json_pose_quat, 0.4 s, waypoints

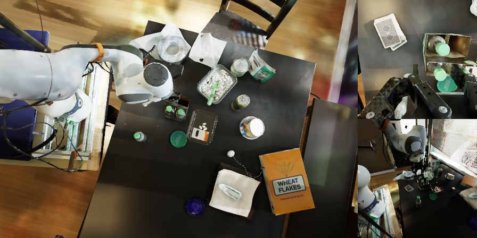R 432 51 226, 1 5 -100, 99 -17 0, 56. Camera 511 -173 1207, -1 13 -99, 100 8 0
{"arm": {"position": [0.432, 0.051, 0.226], "rotation": [0.016, -0.763, -0.646, -0.020], "gripper": 0.056}}

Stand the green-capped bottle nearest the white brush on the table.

{"arm": {"position": [0.466, 0.066, 0.193], "rotation": [-0.006, -0.771, -0.637, -0.001]}}
